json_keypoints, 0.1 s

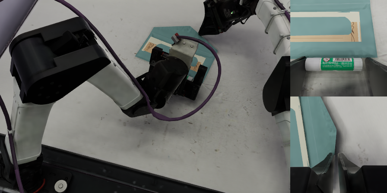R 543 -19 45, 16 75 -64, 91 -36 -20, 4. L 381 16 19, 90 -22 -38, -23 -97 1, 90. Camera -120 -10 702, 50 13 -86, 26 -97 0
{"right": {"points": [523.7, -108.6, 122.0, 531.5, -14.5, 47.1, 553.8, -23.3, 42.3]}, "left": {"points": [273.1, 42.4, 64.1, 368.4, -37.4, 19.5, 393.9, 69.9, 18.3]}}

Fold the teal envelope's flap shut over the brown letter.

{"right": {"points": [538.5, -116.5, 110.5, 552.4, -18.8, 41.1, 575.8, -27.5, 38.0]}, "left": {"points": [272.6, 44.0, 61.3, 367.3, -35.2, 14.2, 392.3, 72.4, 13.3]}}
